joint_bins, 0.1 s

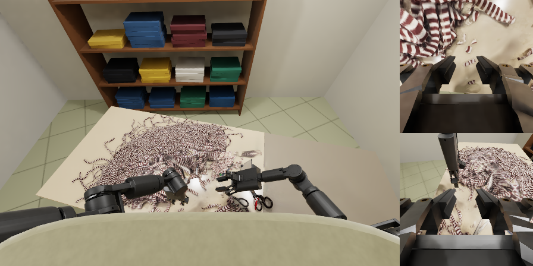R joints -79 78 75 -60 73 66 -99, 462 -79 231, 11 79 -60, 99 -13 0, 37. L joints -116 -115 153 -12 -18 47 -46, 430 135 63, -1 0 -100, -11 -99 0, 40. Torso joints 433. Base. Camera 120 0 1040, 64 2 -77, 0 -100 -2

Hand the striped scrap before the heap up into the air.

128 127 128 124 128 129 133 104 128 128 125 126 131 129 128 111 126 128 128 128
